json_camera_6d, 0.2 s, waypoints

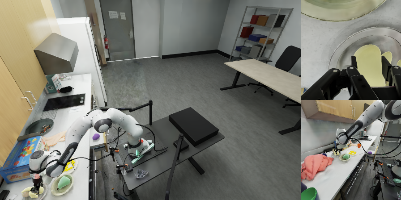R -798 645 1062, -26 88 40, 2 42 -91, 39. Camera 1377, 0 -82 -58
{"arm": {"position": [-0.798, 0.645, 1.062], "rotation": [0.966, 0.225, 0.130, 0.025, 0.418, -0.908], "gripper": 0.039}}

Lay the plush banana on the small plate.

{"arm": {"position": [-0.797, 0.643, 1.062], "rotation": [0.967, 0.227, 0.113, 0.006, 0.425, -0.905], "gripper": 0.066}}
